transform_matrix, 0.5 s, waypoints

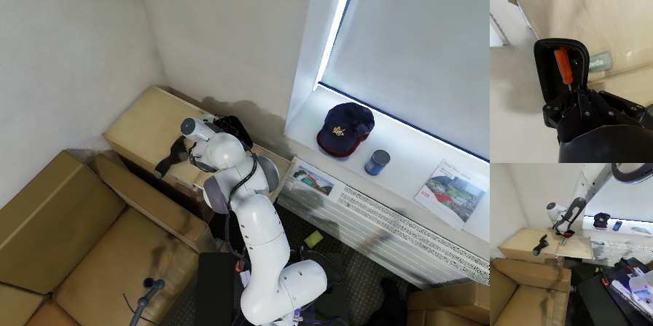R 696 235 62, 33 -28 -90, -44 80 -41, 8. Camera -82 108 1365, 46 1 -89, 1 -100 0
matrix: -0.836 -0.440 0.328 0.696 -0.531 0.798 -0.285 0.235 -0.136 -0.413 -0.901 0.062; gripper: 0.008

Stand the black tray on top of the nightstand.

matrix: -0.516 -0.748 0.417 0.729 -0.844 0.526 -0.102 0.293 -0.143 -0.405 -0.903 0.064; gripper: 0.000
